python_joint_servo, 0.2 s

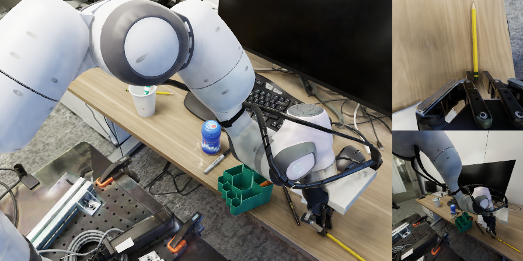R joints 1 57 -28 -102 1 161 -104, 586 -333 19, -1 -39 -92, -100 1 0, 24. Camera 71 -407 817, 48 49 -73, 70 -71 -1
arm.servo_j([0.024, 0.997, -0.484, -1.772, 0.018, 2.811, -1.810])
arm.gripper.move(0.024)

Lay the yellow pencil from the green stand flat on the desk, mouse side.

arm.gripper.move(0.026)
